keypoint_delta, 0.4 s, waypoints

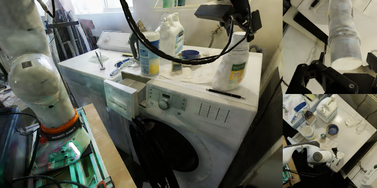R 357 147 536, 48 87 10, -22 1 98, 84. Camera 354, -4 57 82, 100 8 0

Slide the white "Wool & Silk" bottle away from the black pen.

R509505501502499508500498498
